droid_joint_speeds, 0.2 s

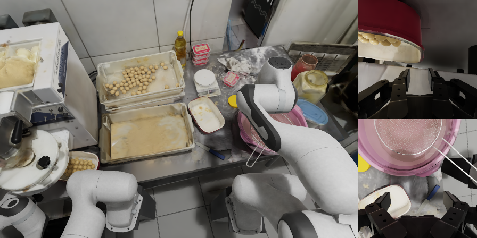R joints 1 -41 1 -153 -1 112 44, 333 -298 320, 2 -2 -100, -100 -5 -2, 85. L joints -2 -67 112 -145 8 141 -128, 137 709 99, 88 -12 -46, 5 99 -15, 30. Camera -138 8 1116, 48 2 -88, 2 -100 -1

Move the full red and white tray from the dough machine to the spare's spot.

[0.00, 0.00, 0.00, 0.00, 0.00, 0.00, 0.00, 0.00, -0.07, -0.02, 0.08, 0.00, 0.03, 0.08, 0.05, 0.64]
